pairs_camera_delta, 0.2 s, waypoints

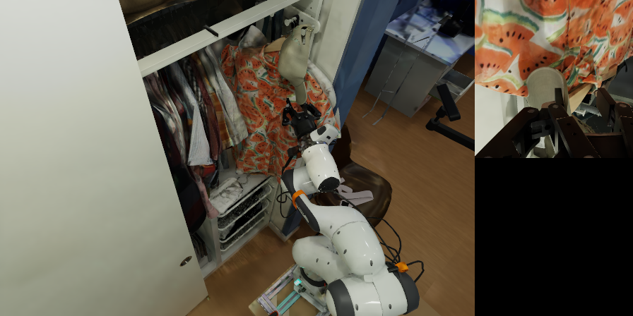R 203 -204 1085, -21 -84 50, -98 18 -10, 41. Camera 1409, 0 -58 -81

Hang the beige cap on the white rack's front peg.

position x=+5 y=+48 z=-11 rotation rx=-3.3 ry=+2.5 rz=-1.2 grip=+18
